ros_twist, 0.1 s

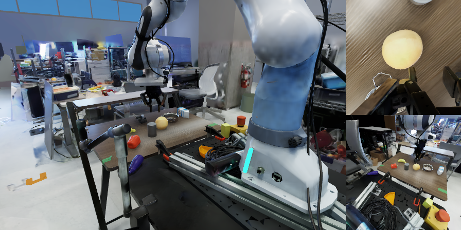R 616 21 96, -4 -4 -100, 66 75 -6, 38. Camera -251 462 416, 79 -50 -34, -54 -84 0

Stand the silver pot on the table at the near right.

twist: {linear: {x: 0.114, y: -0.149, z: -0.006}, angular: {x: -0.02, y: 0.04, z: 0.04}}
gripper: {position: 0.036}
